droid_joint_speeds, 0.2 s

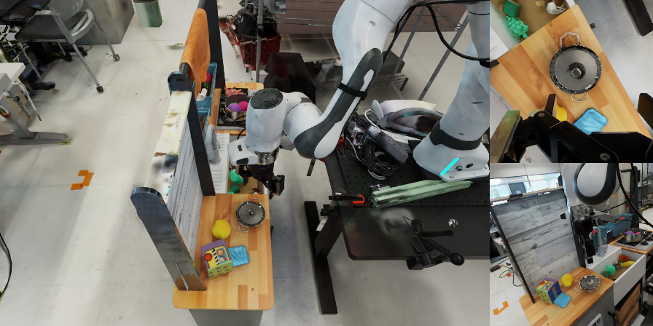R joints -4 36 16 -115 -18 150 -34, 582 135 174, 0 1 -100, -86 51 0, 89. Camera 620 634 895, 1 -64 -77, -100 -3 1

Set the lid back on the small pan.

done
